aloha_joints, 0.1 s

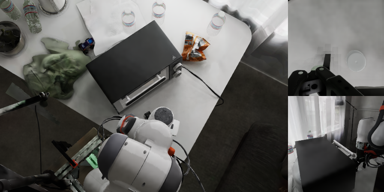R joints 4 10 13 -168 2 173 29, 277 105 14, -10 2 -99, 22 98 0, 73. Camera 165 34 1488, 13 14 -98, 73 -69 0
[0.078, 0.177, 0.228, -2.927, 0.041, 3.022, 0.502, 0.83]

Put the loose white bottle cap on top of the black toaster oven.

[0.079, 0.177, 0.224, -2.926, 0.038, 3.019, 0.501, 0.37]
